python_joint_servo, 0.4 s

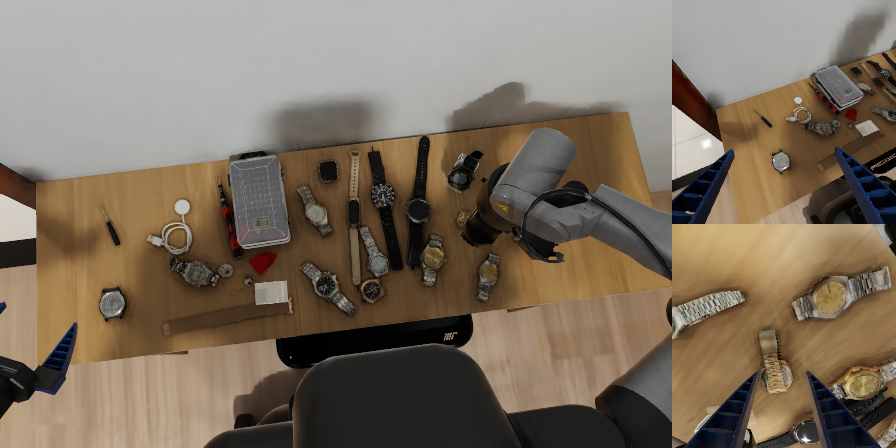R joints -56 -74 61 -107 103 -76 -85, 344 -272 40, 0 0 -100, -69 73 0, 47. L joints 35 41 69 -130 -73 -80 -58, 243 407 261, 74 -31 -59, -38 -92 1, 101. Camera 151 8 1031, 22 -3 -97, -13 -99 0
right.servo_j([-0.974, -1.291, 1.065, -1.863, 1.789, -1.329, -1.487])
right.gripper.move(0.047)
left.servo_j([0.612, 0.710, 1.205, -2.273, -1.274, -1.392, -1.010])
left.gripper.move(0.101)

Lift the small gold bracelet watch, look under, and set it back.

right.servo_j([-1.034, -1.253, 1.105, -1.786, 1.768, -1.326, -1.669])
right.gripper.move(0.046)
